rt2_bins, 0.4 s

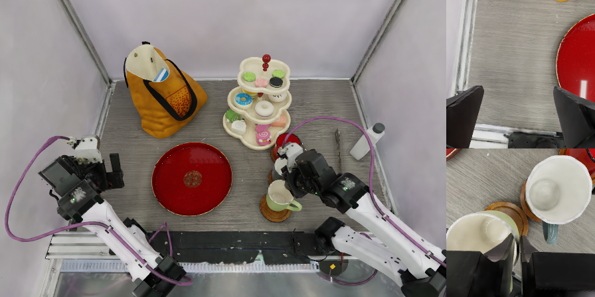R 160 -180 148, 53 36 -77, 57 -82 0, 6. L 166 382 223, 79 10 -60, 10 -99 -3, 86. Camera -176 13 961, 50 2 -87, 1 -100 -2

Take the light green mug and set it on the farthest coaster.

0 128 128 128 128 128 128 255 128 128 128 129 128 128 0
